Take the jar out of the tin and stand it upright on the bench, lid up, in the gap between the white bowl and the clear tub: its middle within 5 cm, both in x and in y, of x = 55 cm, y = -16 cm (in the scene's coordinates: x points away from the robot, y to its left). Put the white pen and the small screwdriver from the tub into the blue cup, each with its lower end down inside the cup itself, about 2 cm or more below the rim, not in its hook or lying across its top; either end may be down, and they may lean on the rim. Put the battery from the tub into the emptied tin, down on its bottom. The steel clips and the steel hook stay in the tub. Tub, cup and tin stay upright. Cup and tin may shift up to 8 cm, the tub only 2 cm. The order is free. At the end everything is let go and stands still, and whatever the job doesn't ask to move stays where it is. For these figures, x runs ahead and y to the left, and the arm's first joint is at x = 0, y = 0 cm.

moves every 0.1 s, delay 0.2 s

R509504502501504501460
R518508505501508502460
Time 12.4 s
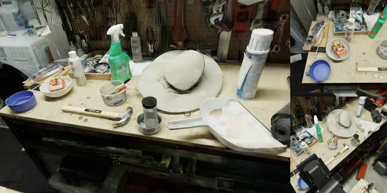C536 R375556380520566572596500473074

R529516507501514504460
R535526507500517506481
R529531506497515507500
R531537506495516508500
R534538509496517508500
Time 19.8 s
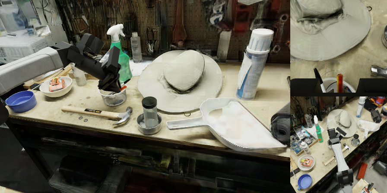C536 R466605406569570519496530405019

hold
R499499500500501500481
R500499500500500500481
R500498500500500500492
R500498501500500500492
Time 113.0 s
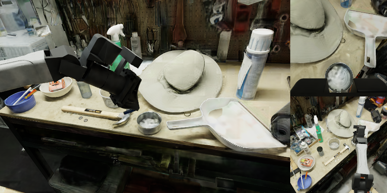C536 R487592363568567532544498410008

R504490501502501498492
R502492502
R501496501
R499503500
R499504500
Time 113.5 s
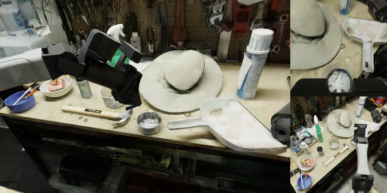C536 R489589363570563533543499410008

R499504500
R499504500
R499504500
R499504500
R499503500
R499503500
R500503500
R500502500
R500502500
R500502500
R500502500
R500502500
R500502500
R509509504500500499492
R518516508501500498492
R527524513501500497492
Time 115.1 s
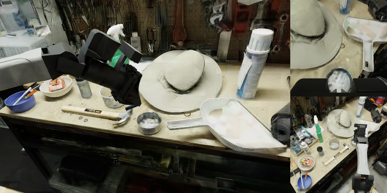C536 R489589363570564533543499410008

R531527514501500496492
R523516510502500496492
R518513508501500497492
R516509507501500497492
R515504506501500496492
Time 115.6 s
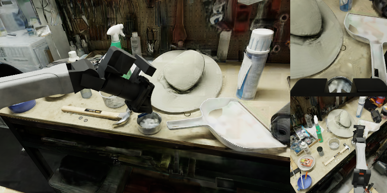C536 R497603367570564533543499410008

R509510504500500499492
R506512502
R505510501500500500492
R504508501
R502511500499500501492
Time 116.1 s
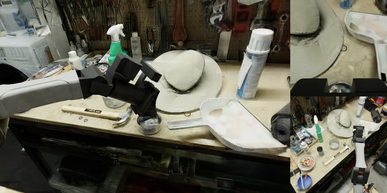C536 R501607369571563533543499410008

R502512500
R502511500499500501492
R502510500
R501513500499500502492
R501512500
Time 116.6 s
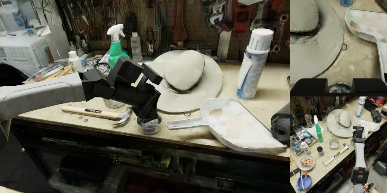C536 R501610369570564533543499410008

R501508500
R502502500
hold
hold
hold
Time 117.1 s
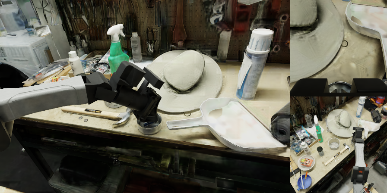C536 R501613369568565532543499410008

hold
hold
R501498500
R501498500
R501498500
R501498500
R501498500
R501498500
R501498500
R501498500
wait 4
R500500500500500500514
R500500500500500500514
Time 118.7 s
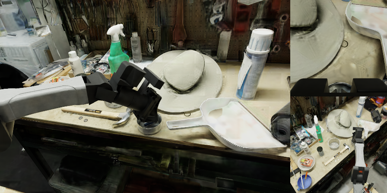C536 R501613369569565532543499410008

R500500500500500500513
hold
hold
hold
hold
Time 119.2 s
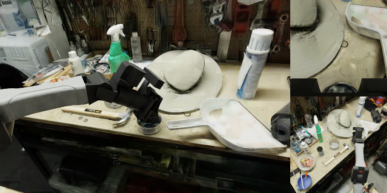C536 R501613369569565532543499410022

R499487499501500498500
R499474499502500496500
R497456498503500494500
R496439497504500491500
R489422495505500489540
R489428495505500490540
R484428492504500490537
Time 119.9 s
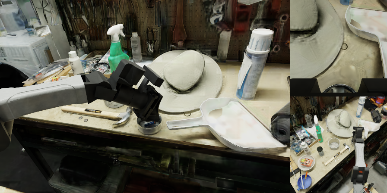C536 R502609369570563533543499410029

R470443486503500494515
R455457479
R460468481
R472472487
R482480492
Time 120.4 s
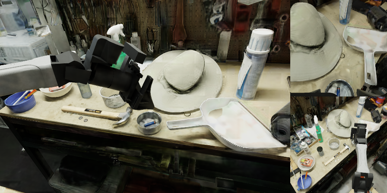C536 R494588365576555536543499410072

R483489492
R484492492
R483488492
R485484493
R488482494
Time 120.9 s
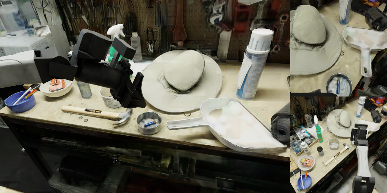C536 R489585363575555535543499410072

R490484495
R490487495
R490488495
R490488496
R492488497
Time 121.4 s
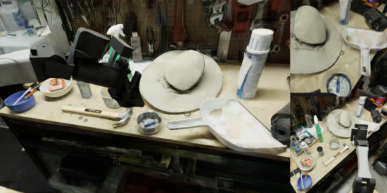C536 R488584362576555536543499410072

R495491498
R497498499
R499504500
R500507500
R500505500
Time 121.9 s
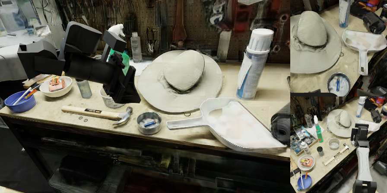C536 R486580361577553536543499410072

R500504501
R500504500
R500503500
R500503501
R501502500
R501502500
R501502500
R501502501
R501502501
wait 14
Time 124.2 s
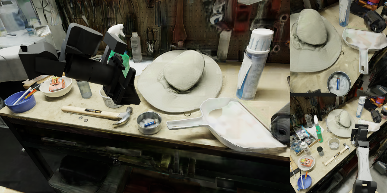C536 R486581361576553536543499410072

hold
hold
hold
hold
hold
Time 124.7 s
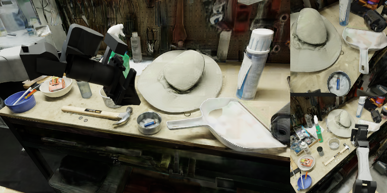C536 R486581361576554536543499410072

done
